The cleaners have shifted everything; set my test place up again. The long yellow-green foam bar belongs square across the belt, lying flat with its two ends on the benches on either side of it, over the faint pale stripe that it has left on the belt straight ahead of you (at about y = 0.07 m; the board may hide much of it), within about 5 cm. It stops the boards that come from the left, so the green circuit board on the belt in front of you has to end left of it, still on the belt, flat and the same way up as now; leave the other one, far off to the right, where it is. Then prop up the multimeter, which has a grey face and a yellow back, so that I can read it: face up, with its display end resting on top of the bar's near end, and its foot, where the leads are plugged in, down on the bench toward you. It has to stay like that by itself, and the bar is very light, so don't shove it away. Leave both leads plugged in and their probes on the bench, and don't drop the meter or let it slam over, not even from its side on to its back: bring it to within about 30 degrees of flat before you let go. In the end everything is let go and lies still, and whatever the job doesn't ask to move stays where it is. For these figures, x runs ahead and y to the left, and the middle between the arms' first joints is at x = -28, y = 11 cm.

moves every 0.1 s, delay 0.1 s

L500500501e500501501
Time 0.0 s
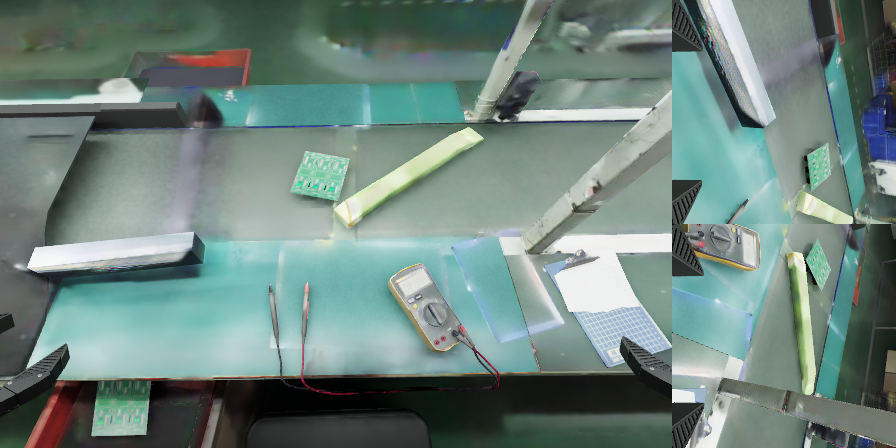C561 R611623279469559575592497540108e596637182 L392629280532559574592500460108e401631170

L502502505501500498500e501503503
L505504510502501495500e501507507
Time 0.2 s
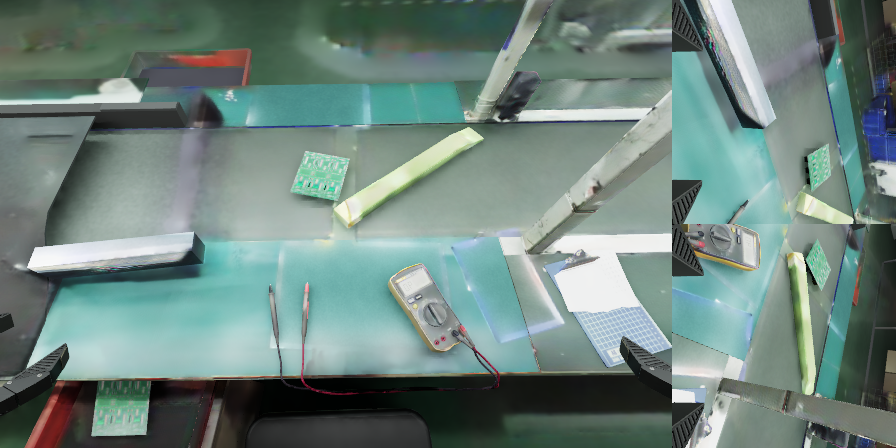C561 R611623279469559575592497540108e596637182 L392629281532559574592500460108e401631171

L508505515502501493500e502510512
L511507520503501492500e503513516
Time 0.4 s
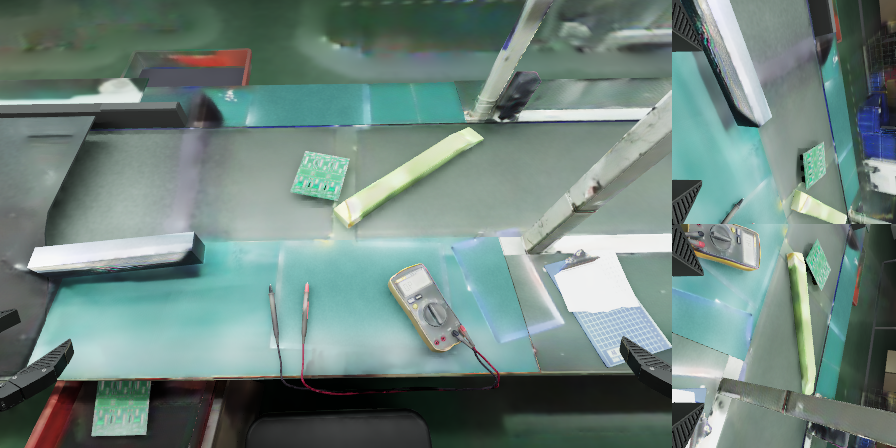C561 R611623279469559575592497540108e596637182 L393630283535556575591496460108e402633173

L515508525504502490500e504515519
L519509530504502488500e505517524
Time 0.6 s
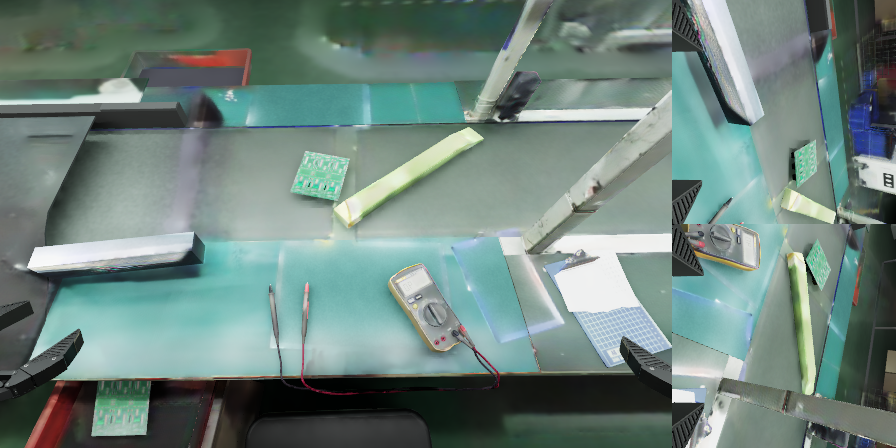C561 R611623279469559575592497540108e596637182 L395632288539551576591492459108e402636176

L524509535503503487500e505518528
L530509539503504486500e506519533
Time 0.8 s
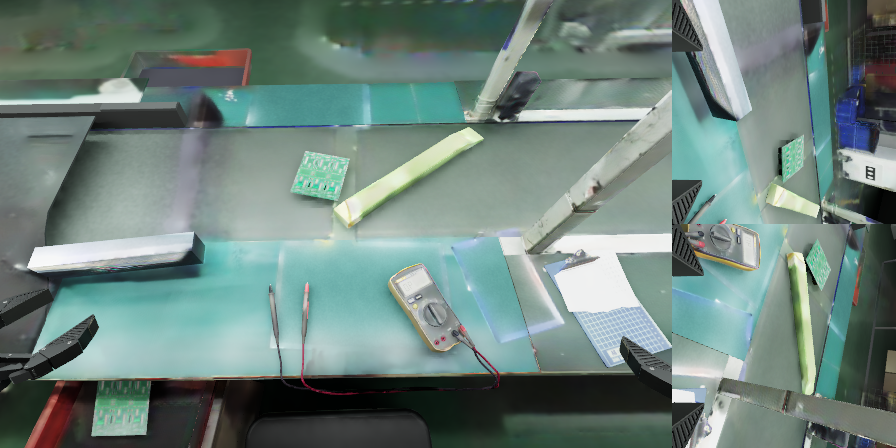C561 R611623279469559575592497540108e596637182 L399634295545545577589485457108e403639182

L536508543503505486500e508518535
L543507545503506485500e509517538
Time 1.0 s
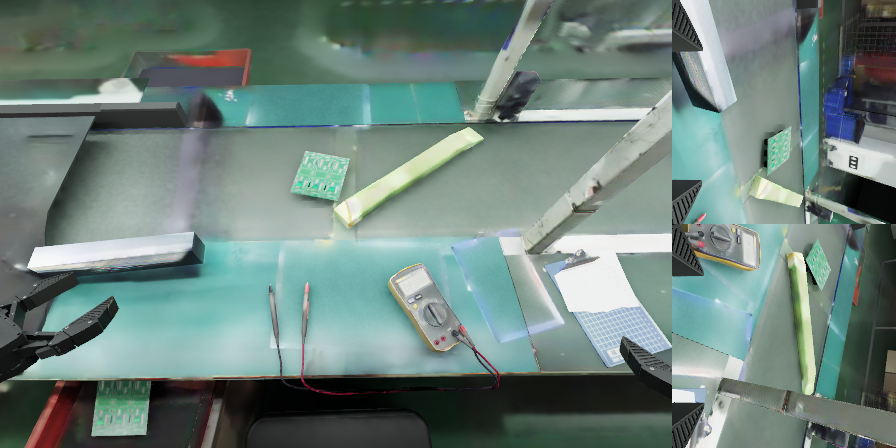C561 R611623279469559575592497540108e596637182 L405635304551539577586478454108e404643189

L550506547503507486500e511516541
L557504548502508487500e512514545
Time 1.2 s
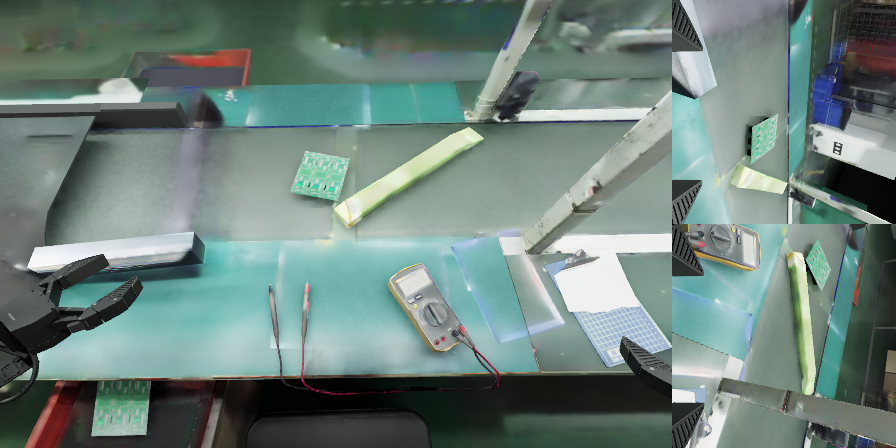C561 R611623279469559575592497540108e596637182 L414637314557532575582471450108e406646197

L565501548501510488500e512511548
L571498547500511489500e512507550
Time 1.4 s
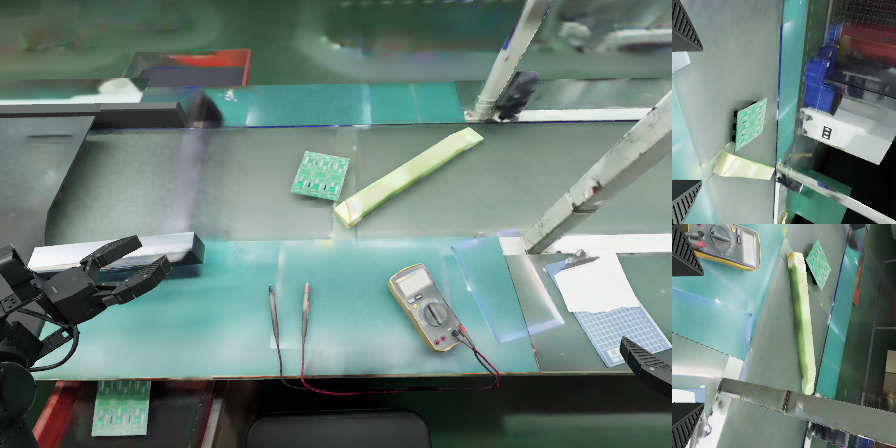C561 R611623279469559575592497540108e596637182 L426638324564526572576465445108e408648206

L578496544500512491500e513503551
L583495539499512494500e514500551
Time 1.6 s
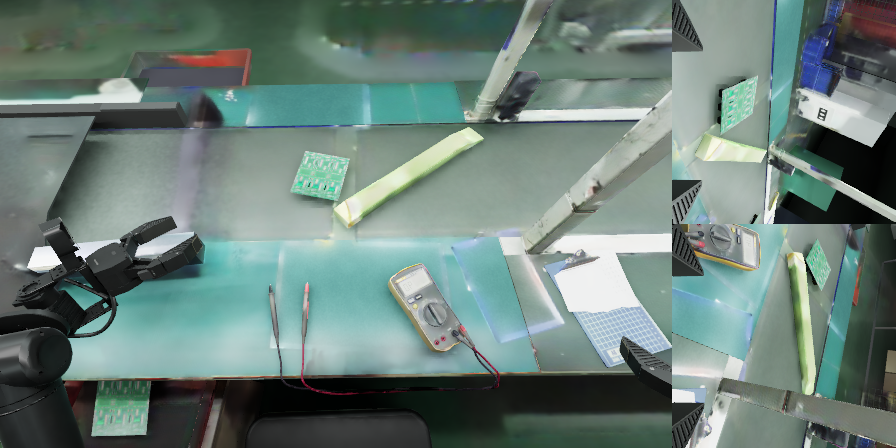C561 R611623279469559575592497540108e596637182 L441637334571522567569460439108e410649216

L586494534499513496500e515496551
L588494528499513499500e515492551
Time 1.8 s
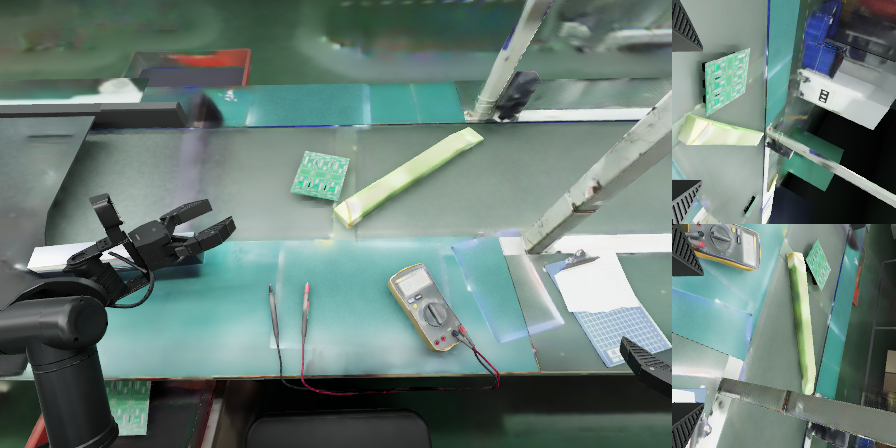C561 R611623279469559575592497540108e596637182 L457636342577520560562457434108e412649227

L587496523498513502500e515488550
L585498516498513504500e514484548
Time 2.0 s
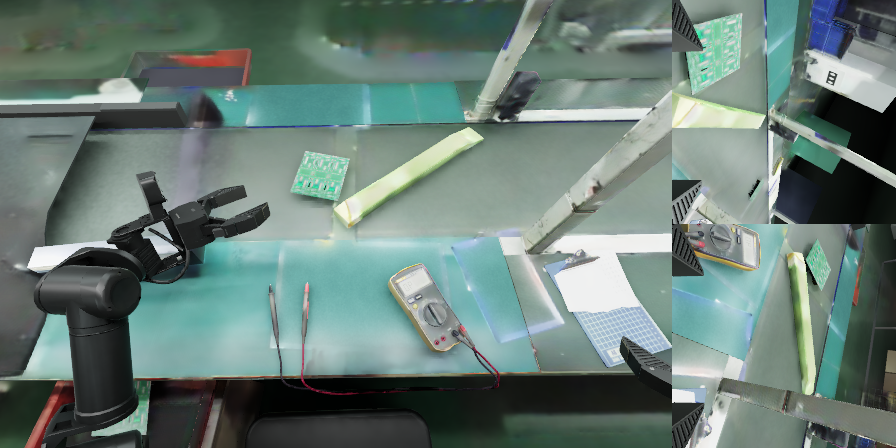C561 R611623279469559575592497540108e596637182 L475636348582522553557457430108e415646237

L581501512499512507500e514481546
L575506507499511509500e514479542
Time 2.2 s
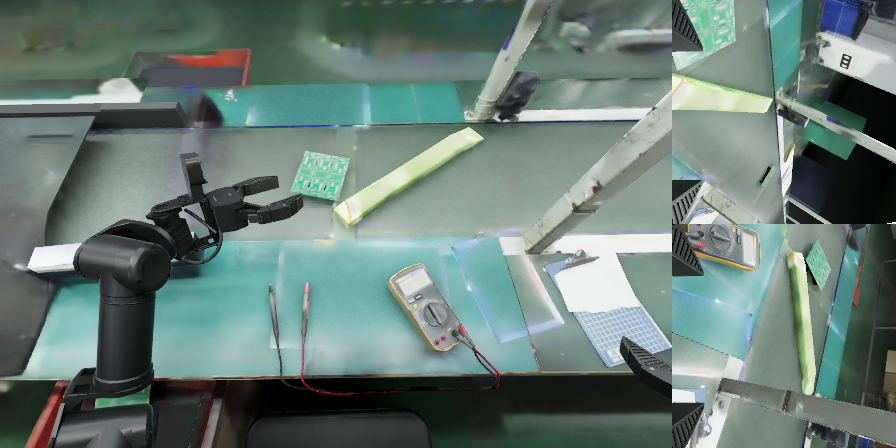C561 R611623279469559575592497540108e596637182 L491637352585526546553458426108e417643246

L567509505500509511500e513476540
L558514503501508513500e512475536
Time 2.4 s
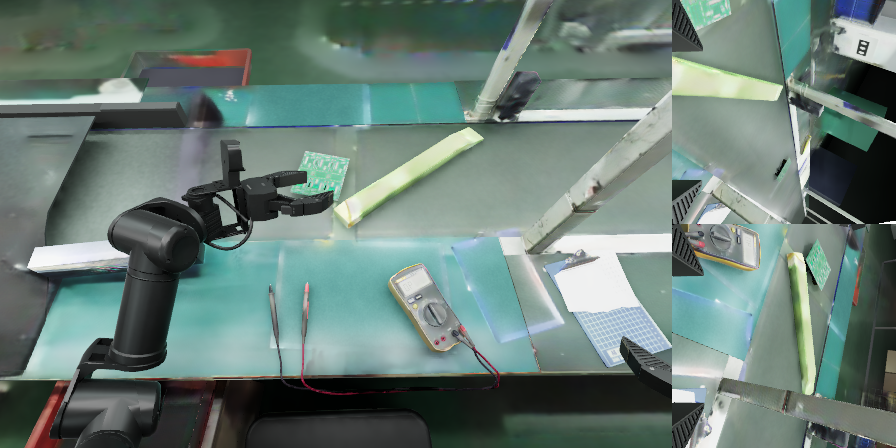C561 R611623279469559575592497540108e596637182 L504639353585533541551462423108e419638254

L548517503501507515500e512473534
L538519504502505516500e511472531
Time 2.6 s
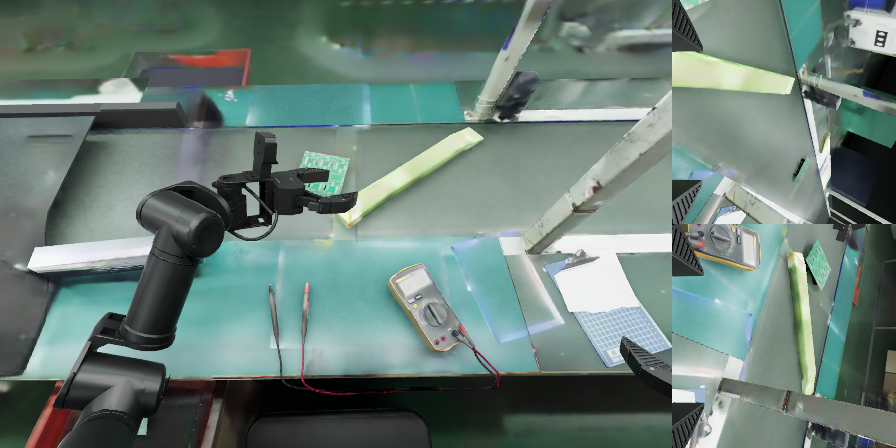C561 R611623279469559575592497540108e596637182 L514642355583542537551467421108e421633261

L528520506503504516500e509473527
L519521507503503516500e509474523
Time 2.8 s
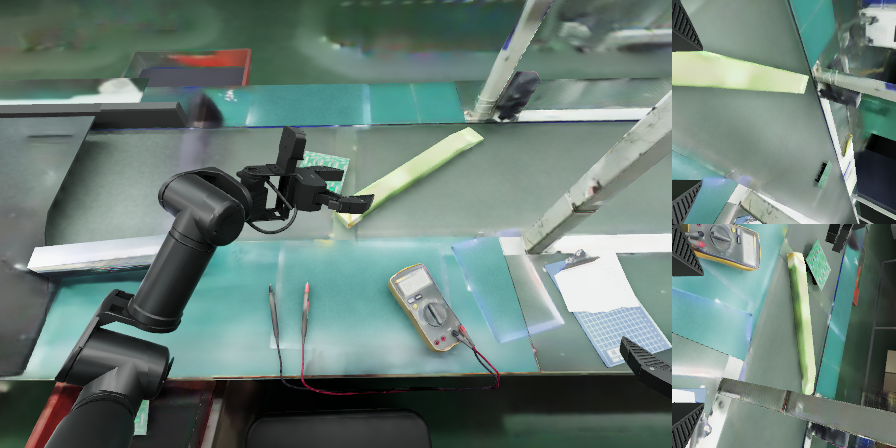C561 R611623279469559575592497540108e596637182 L520646356579551535553474419108e423628267

L511521510503501515500e508475520
L505519511504500514500e506476517
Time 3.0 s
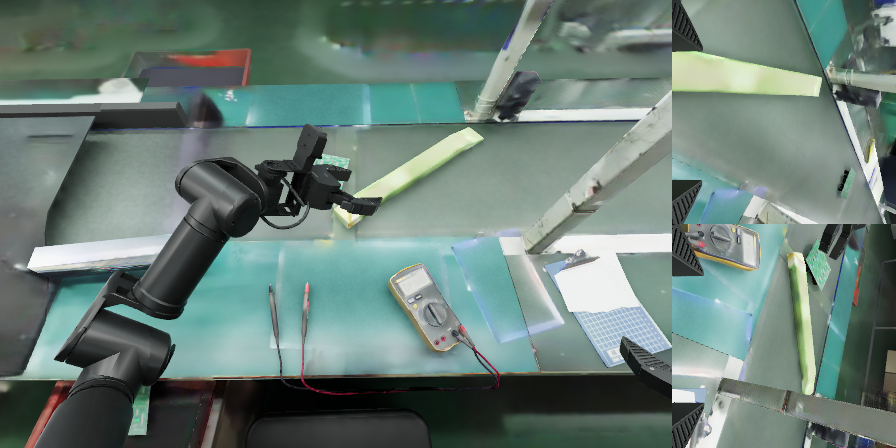C561 R611623279469559575592497540108e596637182 L522651358573558536555481418108e425623271

L499517513504499514500e505478514
L495514513504499513500e505480512
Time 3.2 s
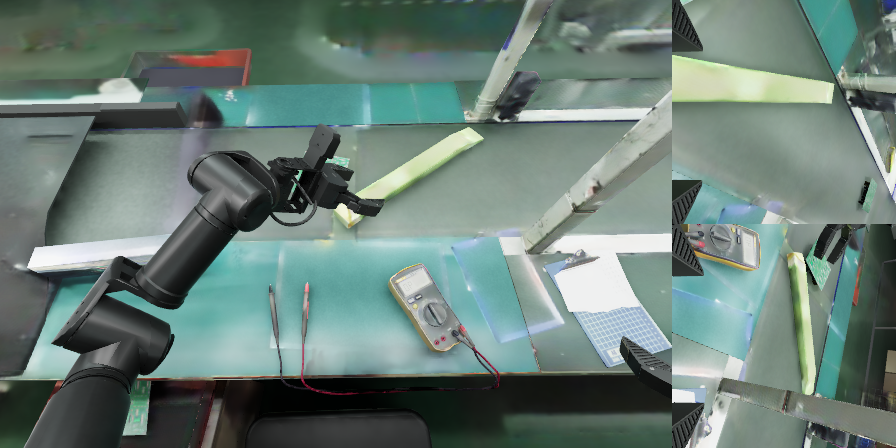C561 R611623279469559575592497540108e596637182 L522655361567564538557489418108e426618274

L494511512504499510500e504483510
L494509510503499508500e503487507
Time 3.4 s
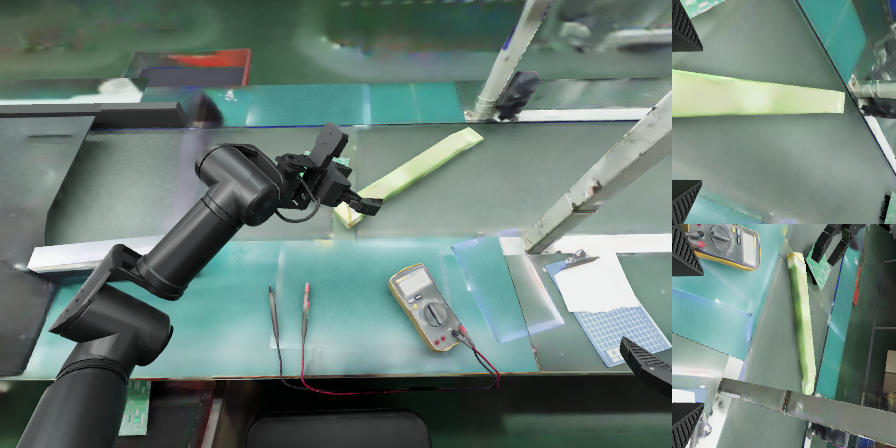C561 R611623279469559575592497540108e596637182 L521657363561568540558495419108e426615276

L494506508502499506500e502490505
L496503505501500504500e502494503
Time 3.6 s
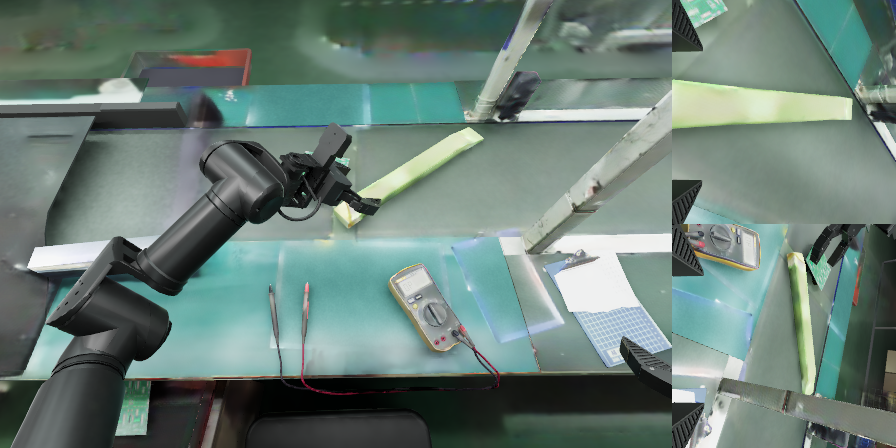C561 R611623279469559575592497540108e596637182 L519658365558570541559499419108e427613277

L499501501e501498501
hold
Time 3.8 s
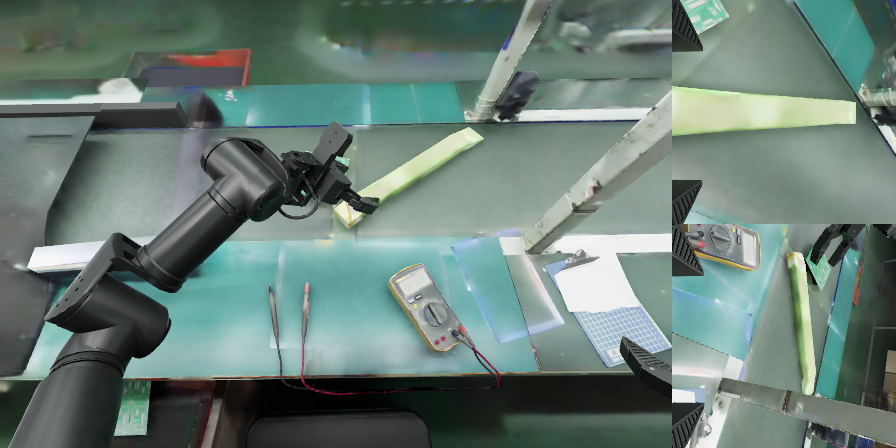C561 R611623279469559575592497540108e596637182 L519658365557571541559500419108e427612277

hold
hold
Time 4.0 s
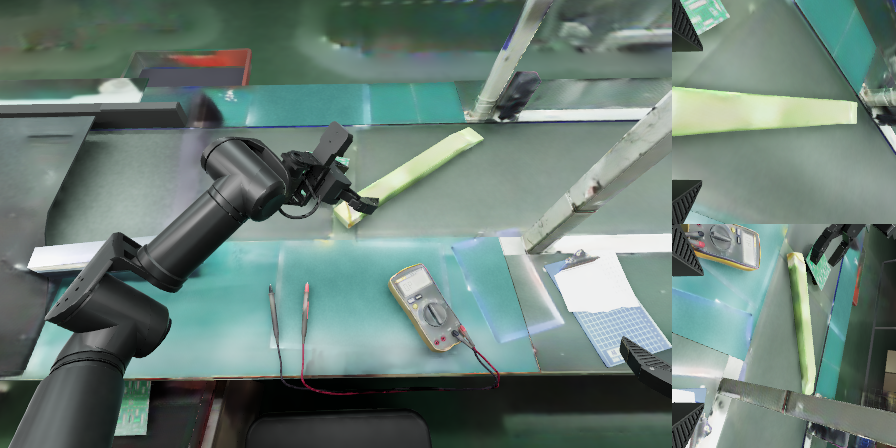C561 R611623279469559575592497540108e596637182 L519658365557571541559500419108e427612278

hold
L502509502500500500490
L502519503500500500490
L504536504500499500482
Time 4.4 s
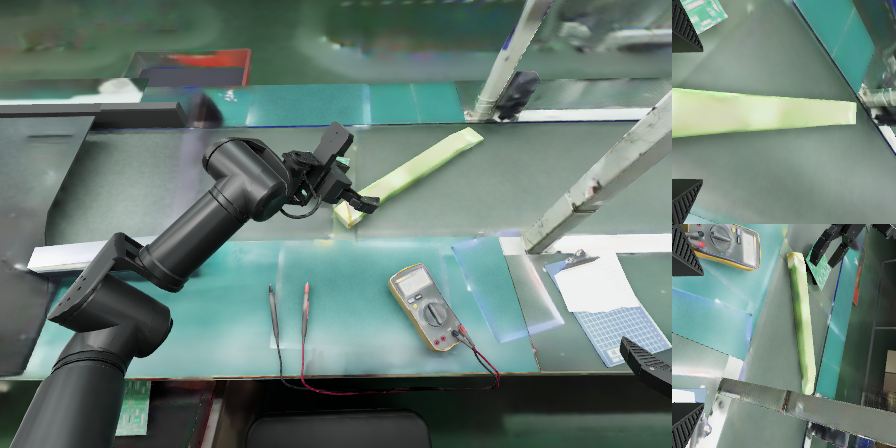C561 R611623279469559575592497540108e596637182 L519661367557571542559501419102e428613277

L505546505500499500486
L508542504499500500480
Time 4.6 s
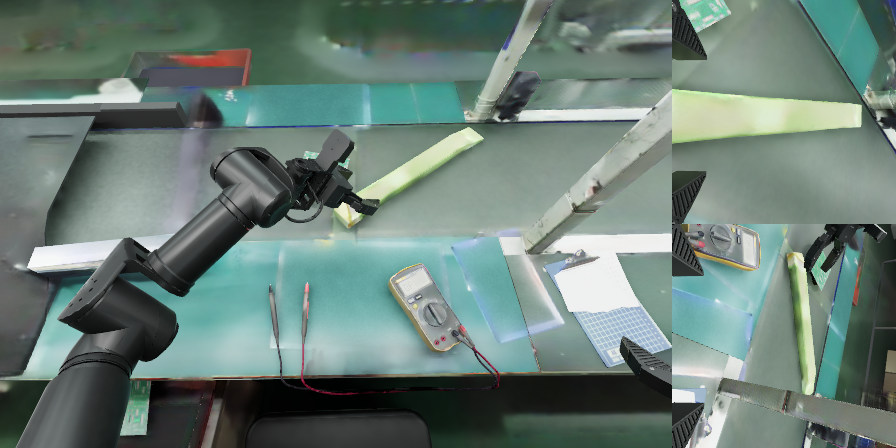C561 R611623279469559575592497540108e596637182 L521669368557570543559501419092e431616277

L509534506499500501486
L509520507499500500491
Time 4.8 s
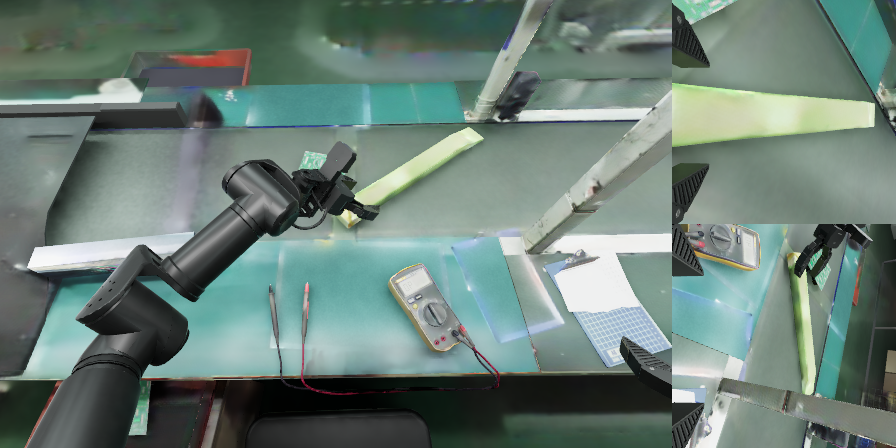C561 R611623279469559575592497540108e596637182 L523676370557570542559501419081e435617276

L506514505
L502505505500499500462
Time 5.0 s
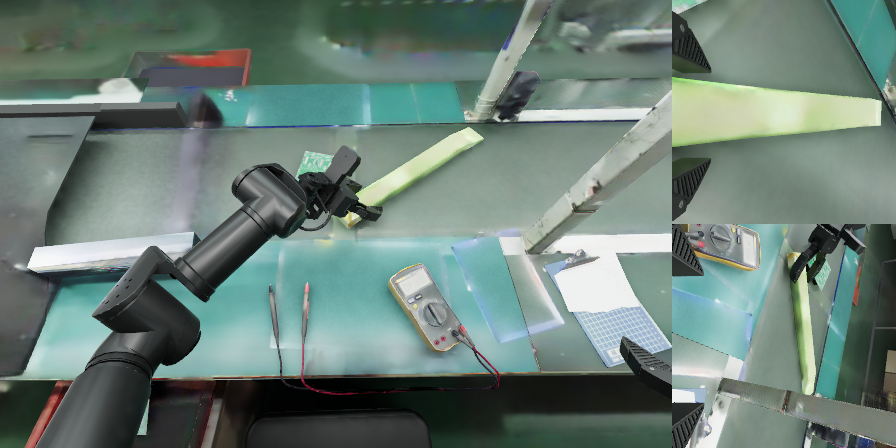C561 R611623279469559575592497540108e596637182 L524679371557571542559500419078e438617277

L501502501500500501463
L500500500500500500471
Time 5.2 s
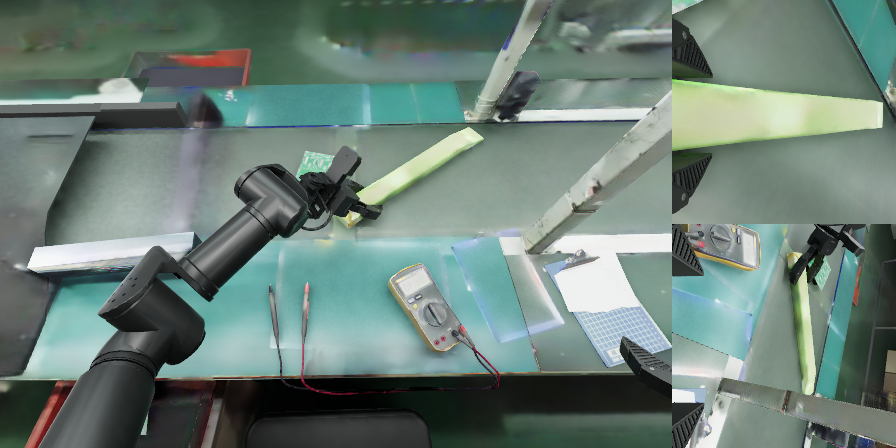C561 R611623279469559575592497540108e596637182 L525679371557571542559500419057e439617277

L499501500500500500485
L499501500500500500485
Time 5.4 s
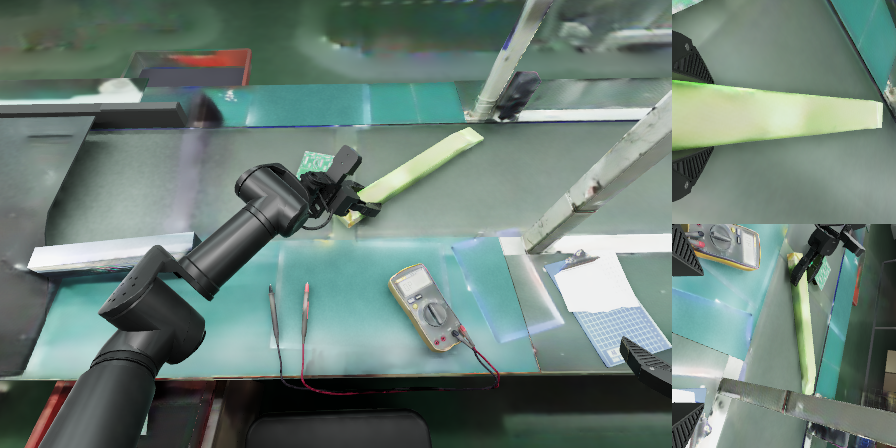C561 R611623279469559575592497540108e596637182 L524679371557571542559500419056e439617277

L499501500500500500485
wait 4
L500498499
L499495498
L499489496500498500490
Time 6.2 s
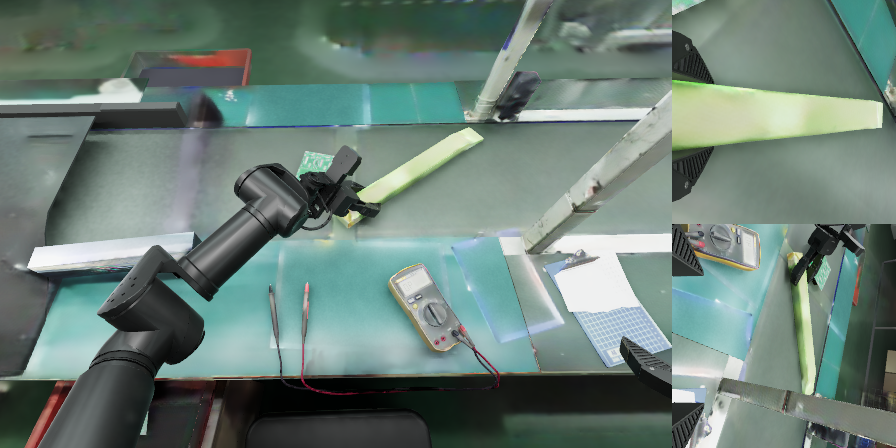C561 R611623279469559575592497540108e596637182 L524679370557571542559500419056e438617277

L498485495500497500490
L499485493501493499490
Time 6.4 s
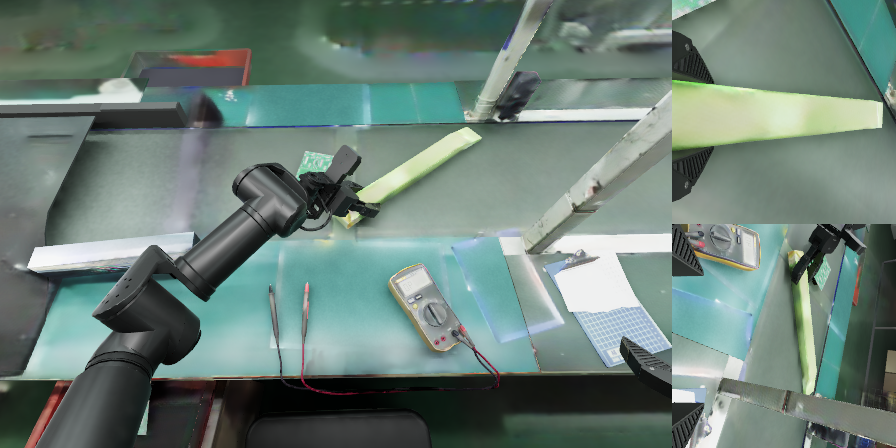C561 R611623279469559575592497540108e596637182 L524676369555571543561500421056e436618276

L498488492501489499490
L500493488500486499490
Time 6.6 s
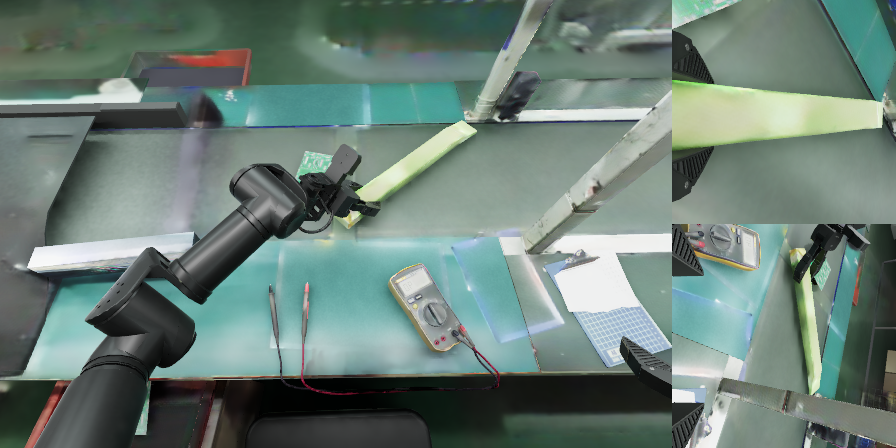C561 R611623279469559575592497540108e596637182 L522675368551571548567501426056e434620275

L501494490500484499490e500516490
L504496489499484498490e504517489
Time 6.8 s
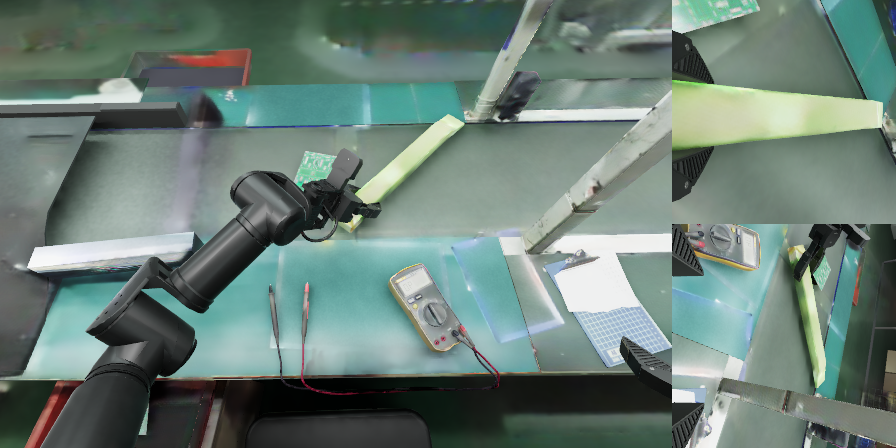C561 R611623279469559575592497540108e596637182 L522674366545571554576501435056e434624272

L503498490500484499490
L504499489500484499490
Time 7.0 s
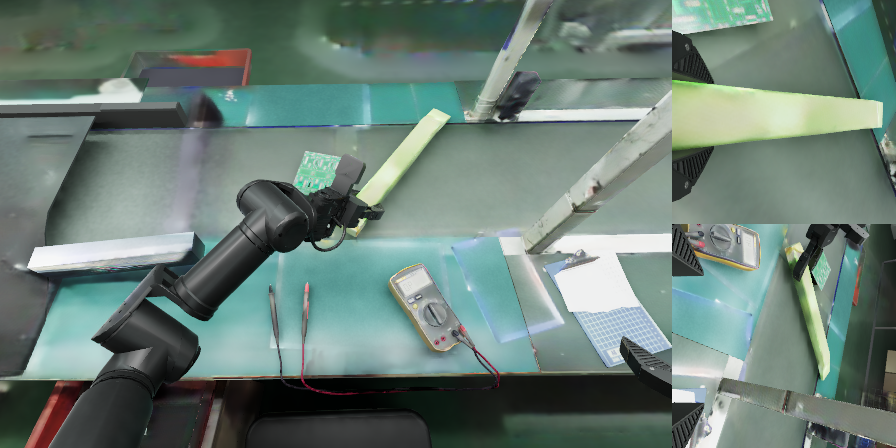C561 R611623279469559575592497540108e596637182 L521674365537571560584502445056e436628270

L504500488499484499490
L503500489499484498490
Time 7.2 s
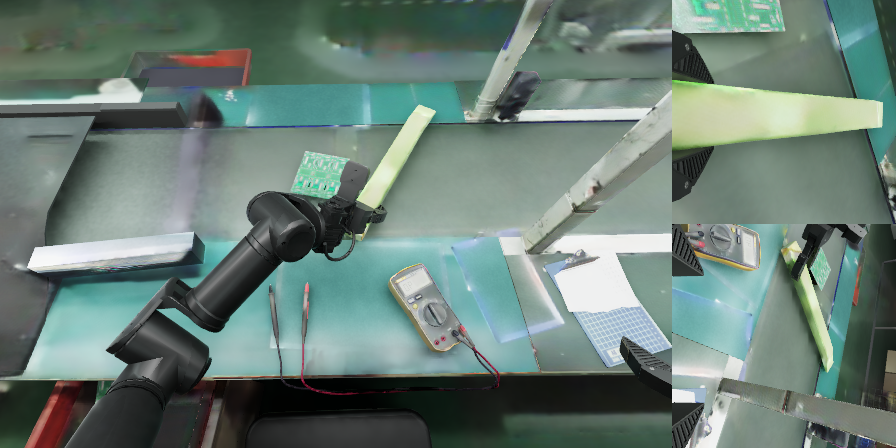C561 R611623279469559575592497540108e596637182 L522674362530571564590502456056e439632266

L502500489500484498490e511513488
L502501489500484499490e509509490
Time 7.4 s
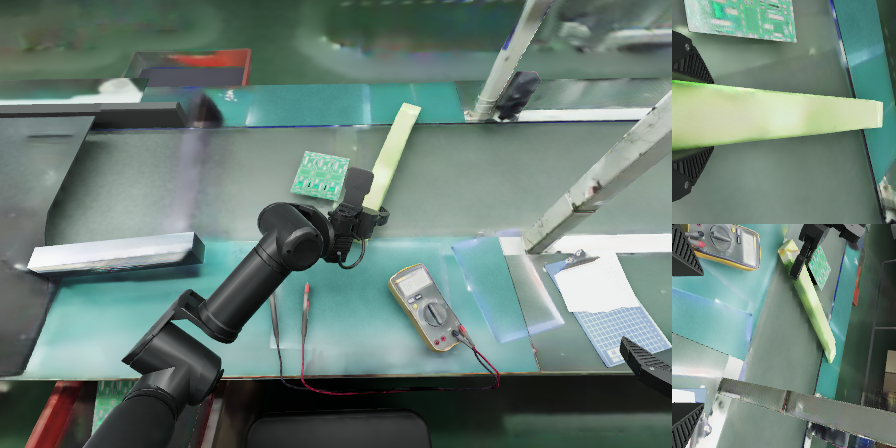C561 R611623279469559575592497540108e596637182 L522674360523571567595500468056e442635264

L501501489500485500490
L503501488500486499490
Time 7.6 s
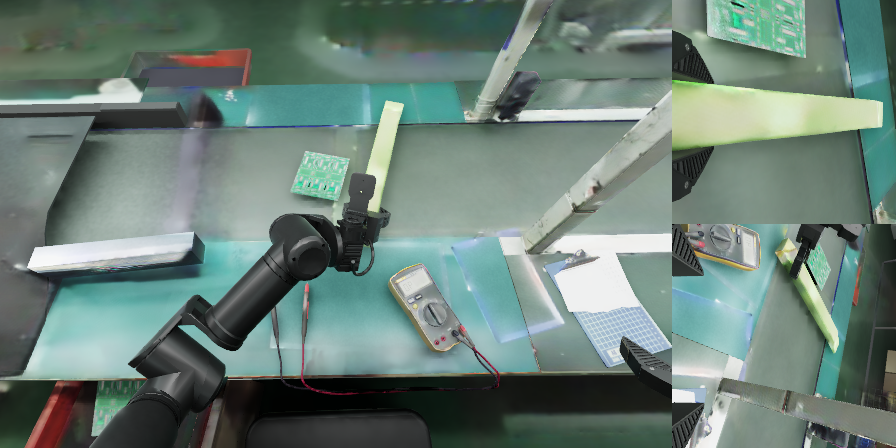C561 R611623279469559575592497540108e596637182 L521674359514571569598502479056e445637261

L502501489500487499490
L499500491499489499490e504501498
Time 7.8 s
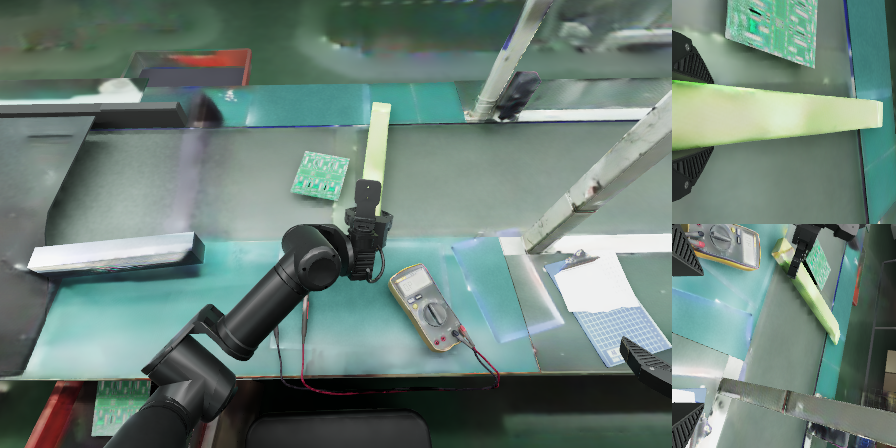C561 R611623279469559575592497540108e596637182 L521675356507571570599502489056e447639259

L499500492499490499490e500498502
L491499496501492501490
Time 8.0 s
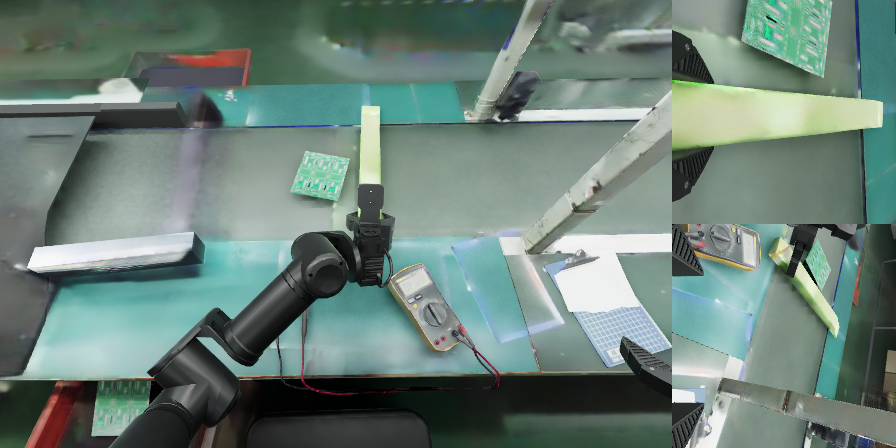C561 R611623279469559575592497540108e596637182 L520675355502571570600500497056e448640259

L489499495501494500490
L482499497500497500490
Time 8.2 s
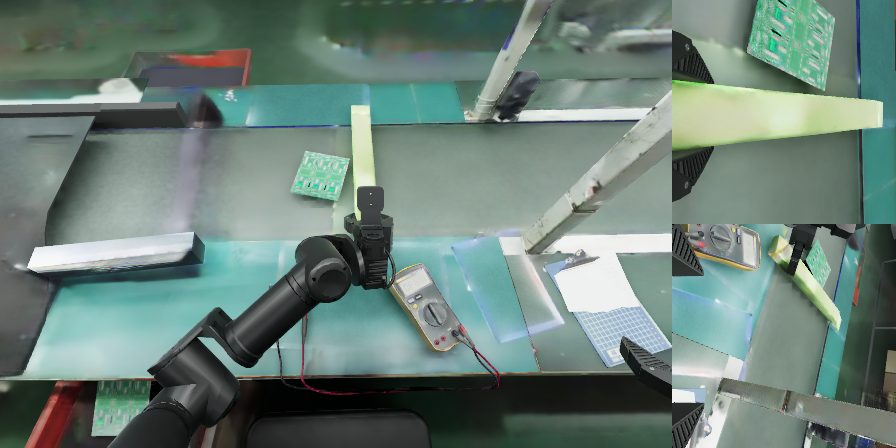C561 R611623279469559575592497540108e596637182 L519675353499571571600501501056e447640258

L475499500e474498504
L470499503e468497505
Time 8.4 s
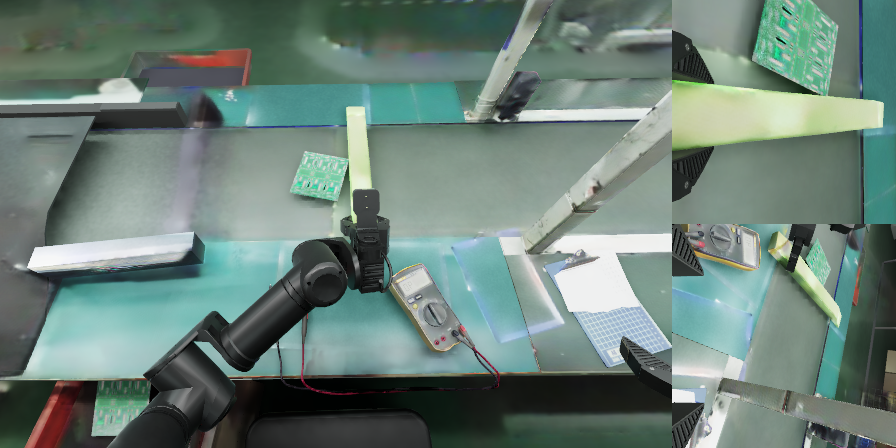C561 R611623279469559575592497540108e596637182 L514675352500572570600500501056e443640258

L469497505
L475496502
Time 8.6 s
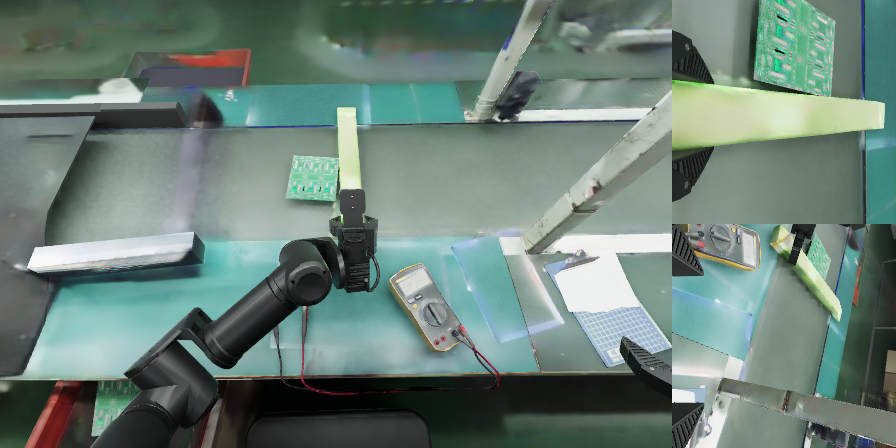C561 R611623279469559575592497540108e596637182 L508675353498571570600501501056e437640258

L477497502
L488499501
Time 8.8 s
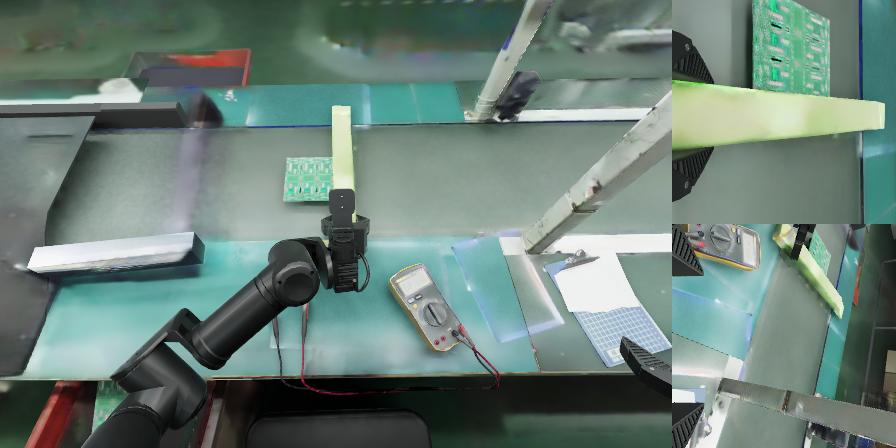C561 R611623279469559575592497540108e596637182 L504675353499571570600501501056e434640257

L497499502
L510500501e504496506
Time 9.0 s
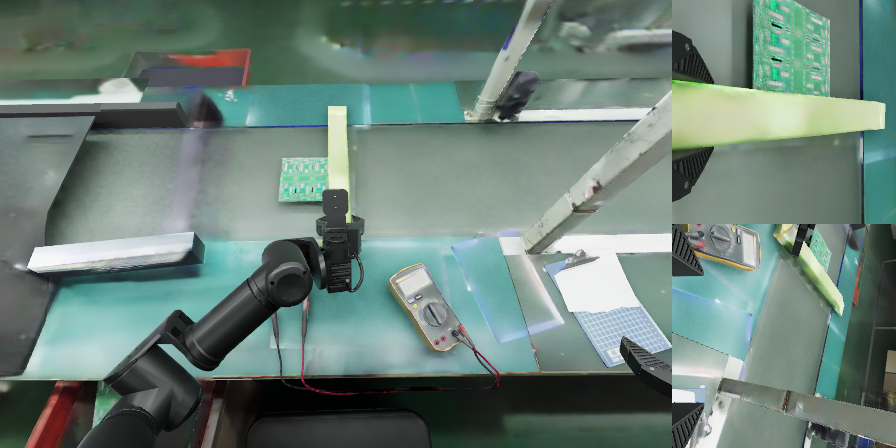C561 R611623279469559575592497540108e596637182 L503675353498571570600501501056e433640257

L518501500e510495508
L519501500
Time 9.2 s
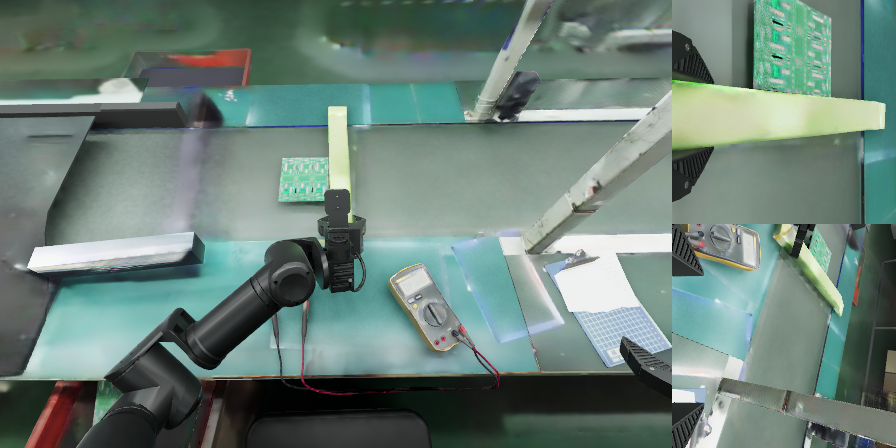C561 R611623279469559575592497540108e596637182 L506676353498571570600501502056e434639258

L515502500
L507502501
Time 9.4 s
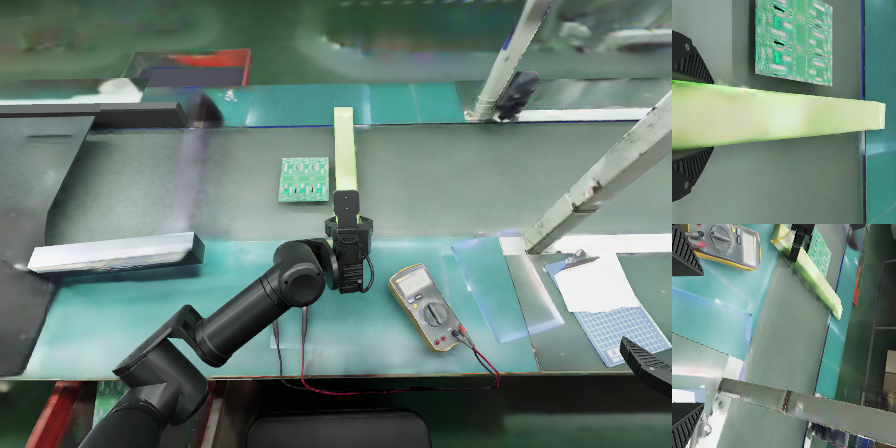C561 R611623279469559575592497540108e596637182 L509677353498571570600501502056e436639259

L504501501
L501500502
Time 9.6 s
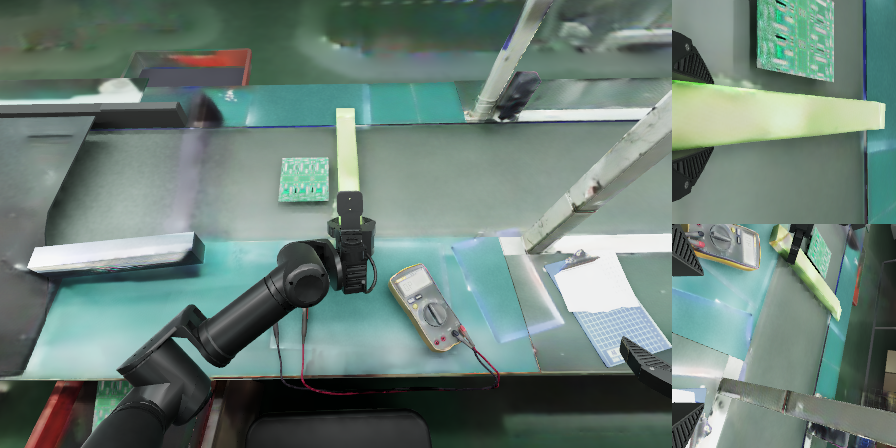C561 R611623279469559575592497540108e596637182 L509677353498571570600501501056e437639259

Le497496504
Le497496504
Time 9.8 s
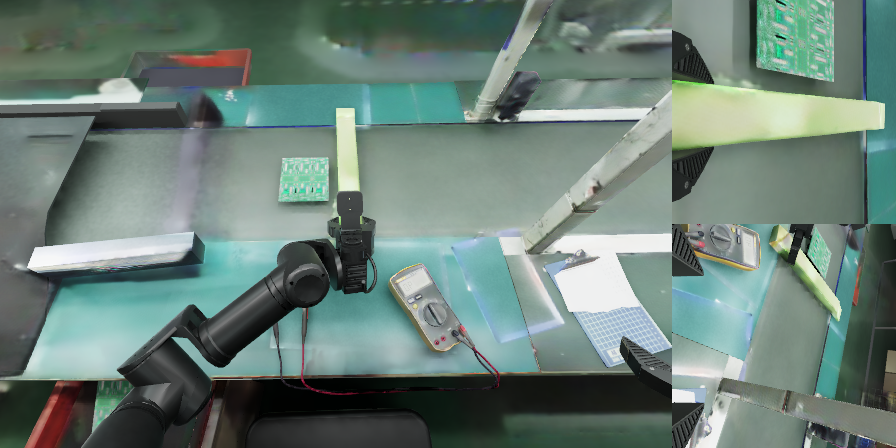C561 R611623279469559575592497540108e596637182 L510677353499571570600500502056e437639259

hold
hold
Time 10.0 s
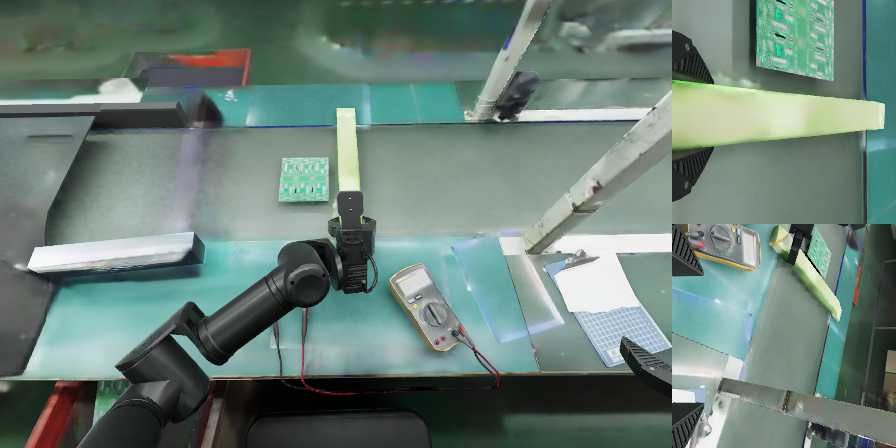C561 R611623279469559575592497540108e596637182 L510677353499571570600501501056e436638260

hold
L500499500500499500518
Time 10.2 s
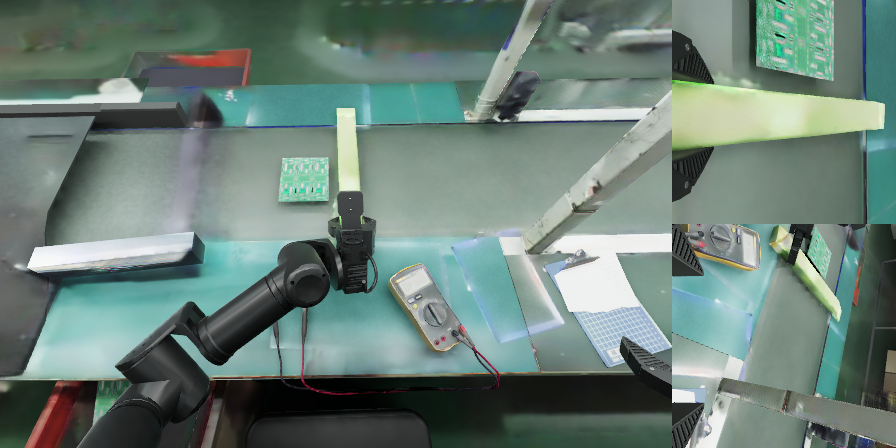C561 R611623279469559575592497540108e596637182 L510677353499571570600501501056e436638260

L500499500500499500518
L501499500500500499514
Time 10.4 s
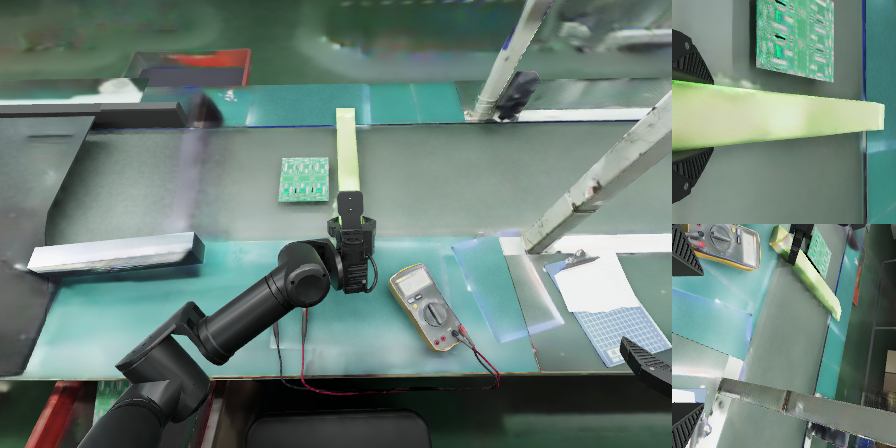C561 R611623279469559575592497540108e596637182 L509677353498571570600501502067e436638260

L501499500500500499506
hold
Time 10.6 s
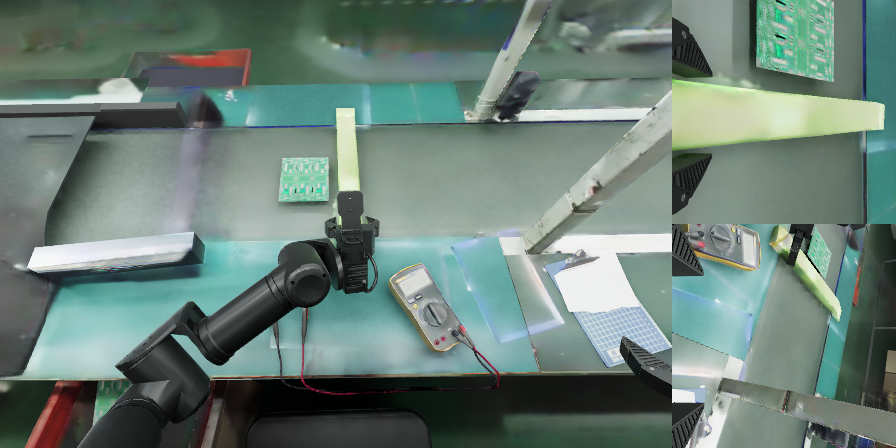C561 R611623279469559575592497540108e596637182 L510677353498571570600501502072e436638260

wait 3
R495501505500498502500 L499495499
R489502510501497504500 L499489498
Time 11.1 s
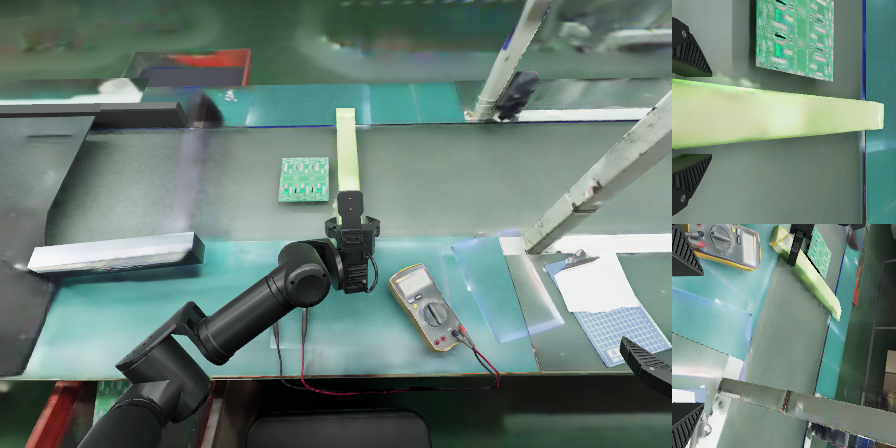C561 R611624279468559575591498540108e596638182 L510676353498571570600500502072e436638260

R478505520502494508500 L499477495
R469506527502491511500e506502512 L498467493
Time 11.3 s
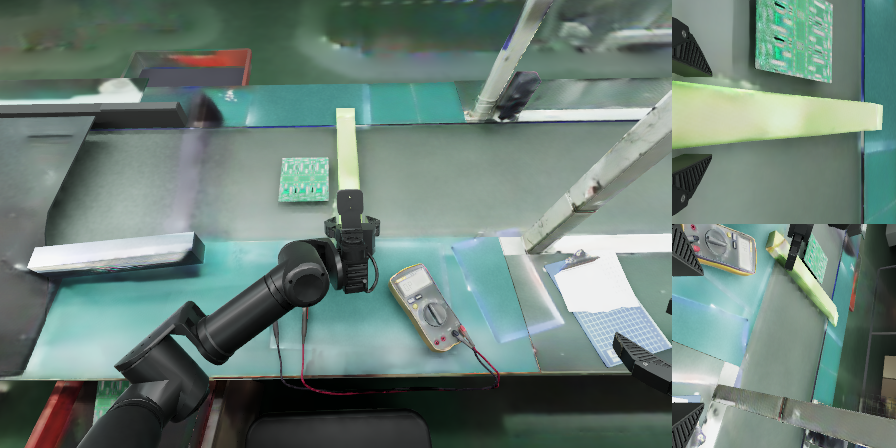C561 R607624283463556574590502544108e597638184 L509673351498572570600500502072e436638260

R457507533502488515500e507504519 L488464494501502500509
R452507535501487516500 L477468494501503500509e470490506
